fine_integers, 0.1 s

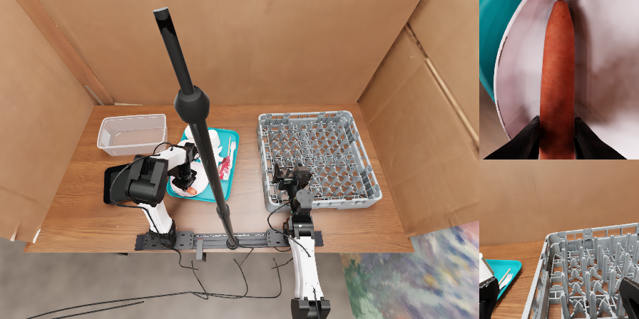R 248 -241 208, 100 7 -3, 7 -99 -15, 92. L 236 203 29, -19 10 -98, 84 -50 -21, 27. Camera -158 -20 1018, 48 -3 -88, -3 -100 1
24753,-24093,20794,-21456,839,-20745,9211,23620,20289,2915,-25716,-14559,1711,2662

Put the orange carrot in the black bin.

24753,-24093,20803,-21454,839,-20749,9210,24086,20269,4359,-25851,-14658,1385,2153
